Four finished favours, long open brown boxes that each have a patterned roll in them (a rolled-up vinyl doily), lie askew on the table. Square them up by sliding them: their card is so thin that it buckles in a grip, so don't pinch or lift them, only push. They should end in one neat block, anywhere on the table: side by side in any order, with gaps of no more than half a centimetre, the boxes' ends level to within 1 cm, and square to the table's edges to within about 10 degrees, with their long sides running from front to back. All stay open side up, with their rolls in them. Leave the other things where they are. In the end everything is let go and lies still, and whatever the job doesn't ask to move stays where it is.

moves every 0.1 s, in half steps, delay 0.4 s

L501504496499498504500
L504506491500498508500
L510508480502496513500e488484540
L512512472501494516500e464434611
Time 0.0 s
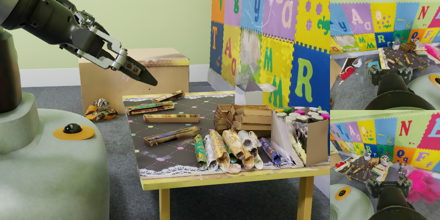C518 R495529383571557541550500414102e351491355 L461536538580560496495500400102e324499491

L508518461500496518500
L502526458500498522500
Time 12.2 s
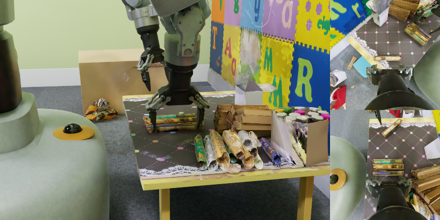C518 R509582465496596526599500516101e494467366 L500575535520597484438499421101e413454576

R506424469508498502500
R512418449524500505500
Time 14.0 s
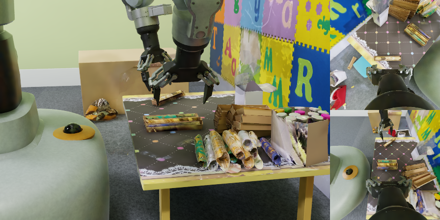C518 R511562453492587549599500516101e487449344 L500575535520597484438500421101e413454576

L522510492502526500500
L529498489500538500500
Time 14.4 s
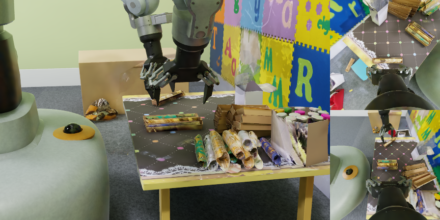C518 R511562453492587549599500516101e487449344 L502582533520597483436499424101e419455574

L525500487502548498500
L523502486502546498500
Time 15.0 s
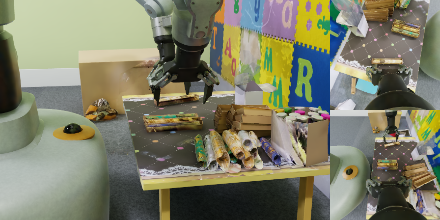C518 R511562453492587549599500516101e487449344 L509582526510596476408500461101e434452568

L509502477502546500500e532512474
L507500477502548500500e529514475
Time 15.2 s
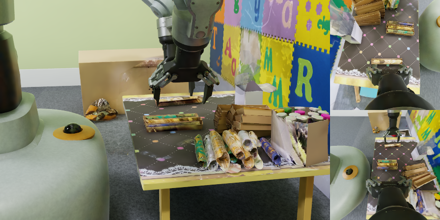C518 R511562453492587549599500516101e487449344 L511582523506596474402500478101e439452565

L506500471500548500500
L500502467500548500500
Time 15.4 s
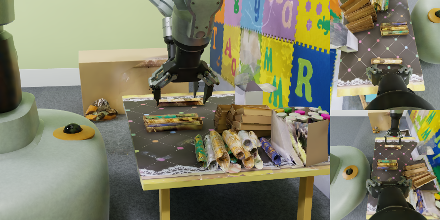C518 R511562453492587549599500516101e487449344 L512582520501597474400500496101e443452562

L494502466500546500500
L485502462502522500500
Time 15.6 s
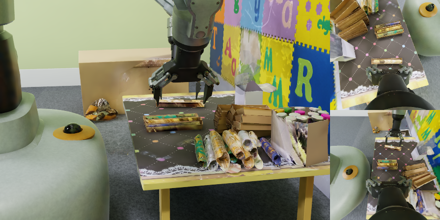C518 R511562453492587549599500516101e487449344 L512582518497597475401500514101e447452560

L476500455502500500500
L470500453500476500500e476512520
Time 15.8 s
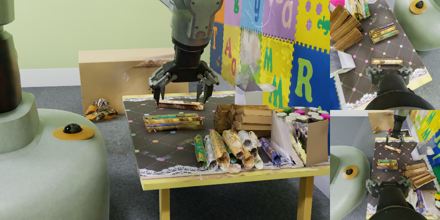C518 R511562453492587549599500516101e487449344 L512582514492597475405500531101e450453557

L472500458498458500500e464518530
L476500455496452501500
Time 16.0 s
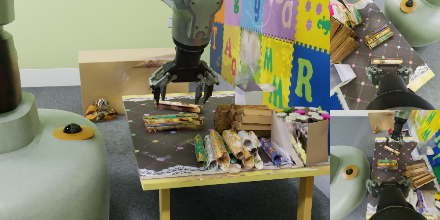C518 R511562453492587549599500516101e487449344 L512582510489597477410500544101e453453554

L477500451498454502500
L485498450498454500500
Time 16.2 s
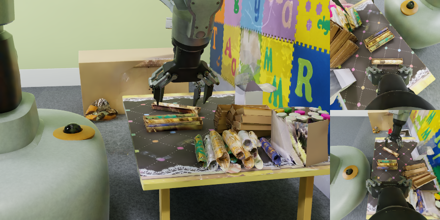C518 R511562453492587549599500516101e487449344 L510582506490597478409500541101e452453555

L485500452498454502500
L491500453498464502500e485532505
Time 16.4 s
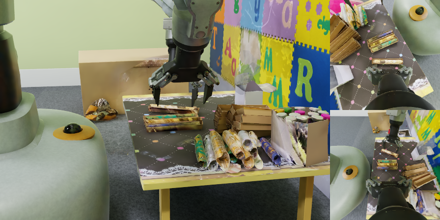C518 R511562453492587549599500516101e487449344 L508582502495597476403501524101e449455558

L496500456500476500500e494530499
L501500464498488500500
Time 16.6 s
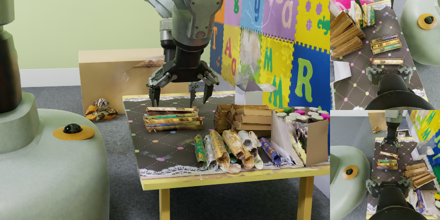C518 R511562453492587549599500516101e487449344 L507582498499597475400501507101e447456559

L502500470
L500490488
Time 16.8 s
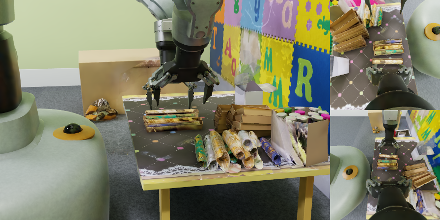C518 R511562453492587549599500516101e487449344 L506582493503597475400500491101e445458560

L500482500
L498450520496500499500e481460523
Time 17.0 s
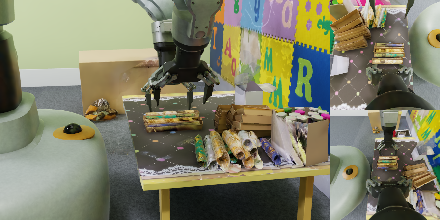C518 R511562453492587549599500516101e487449344 L506582490504597475401500484101e444461560

L497422536492500498500e462446537
L497418556476500495500
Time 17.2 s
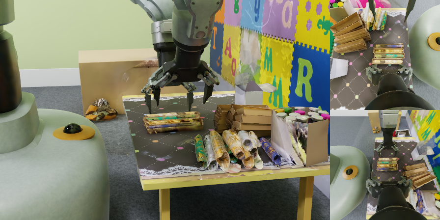C518 R511562453492587549599500516101e487449344 L506582487505597475401500484101e445461559

L492428562461500492500
L492454560471496494500
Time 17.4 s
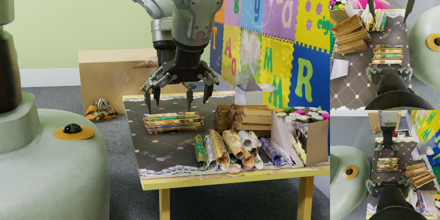C518 R511562453492587549599500516101e487449344 L505579487504596474401500484101e444460561

L498474540482496497500
L500486510490500498500
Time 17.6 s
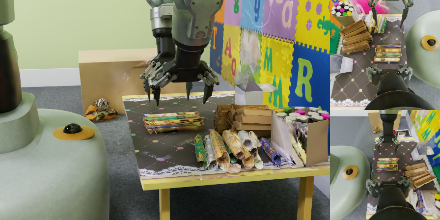C518 R511562453492587549599500516101e487449344 L505571491505595468401500485101e439455565

L502498513
hold
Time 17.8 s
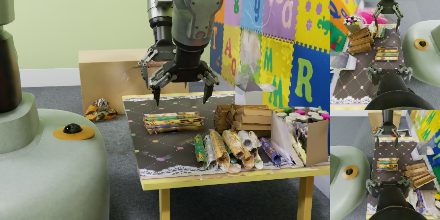C518 R511562453492587549599500516101e487449344 L504565497507590456401500485101e430453570

hold
hold
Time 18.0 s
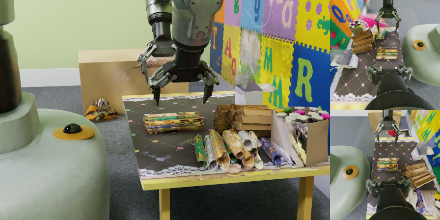C518 R511562453492587549599500516101e487449344 L504562499508587451401501484101e426452572

hold
L515502495502508500500
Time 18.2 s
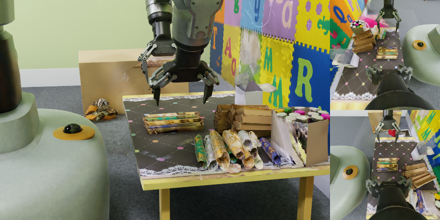C518 R511562453492587549599500516101e487449344 L504562499509587451401501484101e426452572

L532504484502520500500
L543498480502524500482
L547494491504522501482
L546494493504520499470
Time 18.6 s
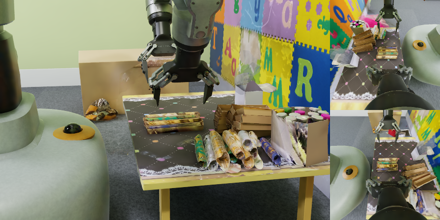C518 R511562453492587549599500516101e487449344 L504562499508587451401500485101e427452572

L547496489502522498480
L545500486502522498470
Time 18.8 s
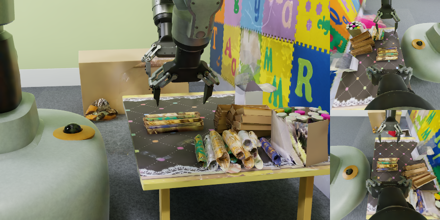C518 R511562453492587549599500516101e487449344 L506562497503587450400500493099e432453569

L547502487504522499479e553518457
L546504484504522499469e552520453
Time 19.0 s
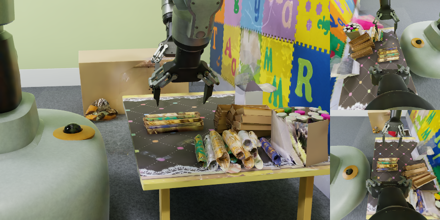C518 R511562453492587549599500516101e487449344 L510562496499587451400499501083e438453566

L547506481502520498479
L542512482502520498470
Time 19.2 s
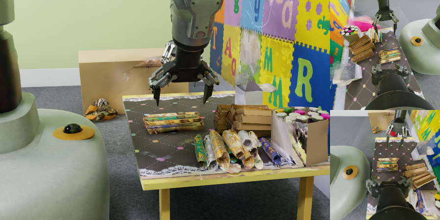C518 R511562453492587549599500516101e487449344 L514562494495588452401500510066e444454562

L542516484502520498479
L535530486502518500473
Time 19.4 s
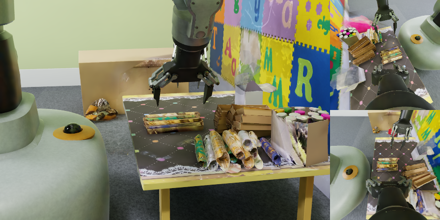C518 R511562453492587549599500516101e487449344 L518562492491588454402500519048e449455557

L531540490502514500482
L517546497502506500492
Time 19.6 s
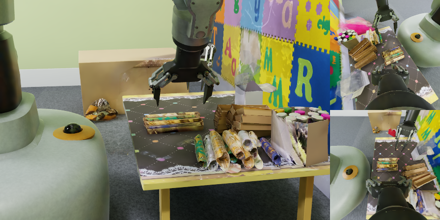C518 R511562453492587549599500516101e487449344 L522562490488589455404500527031e454457552

L506546503
L499530506
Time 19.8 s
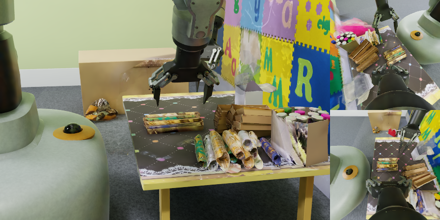C518 R511562453492587549599500516101e487449344 L526564488485589457406500534013e459459546

L500512502
hold
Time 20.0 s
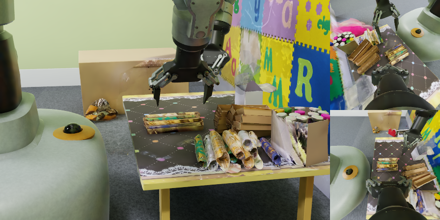C518 R511562453492587549599500516101e487449344 L529568486483589457408500538000e463462541

hold
hold
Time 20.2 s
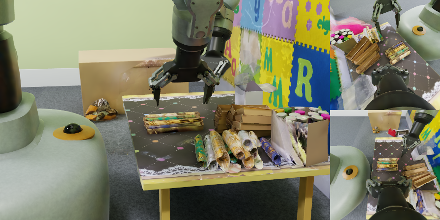C518 R511562453492587549599500516101e487449344 L529572487482589458408500538000e463464539

hold
hold
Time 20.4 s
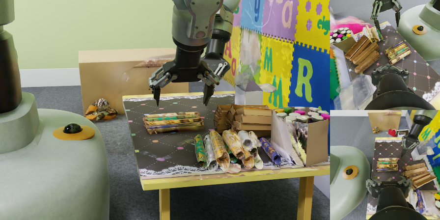C518 R511562453492587549599500516101e487449344 L529573487482589458407500538000e464464538

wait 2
L498514500
L496526499
L488536498
L484538497
L478524496
